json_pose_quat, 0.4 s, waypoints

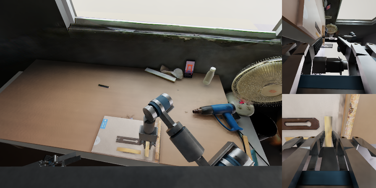R 312 -32 252, 1 -1 -100, -15 -99 1, 22. L 240 321 324, 33 -94 0, 2 1 100, 47. Base. Camera 54 -1 1020, 64 0 -77, 0 -100 -1
{"right": {"position": [0.312, -0.032, 0.252], "rotation": [0.003, 0.997, -0.073, 0.003], "gripper": 0.022}, "left": {"position": [0.240, 0.321, 0.324], "rotation": [0.698, 0.695, 0.128, 0.112], "gripper": 0.047}, "base": [0.000, 0.000, 0.000]}

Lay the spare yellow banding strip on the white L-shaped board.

{"right": {"position": [0.316, -0.034, 0.238], "rotation": [0.003, 0.997, -0.073, 0.006], "gripper": 0.038}, "left": {"gripper": 0.048}}
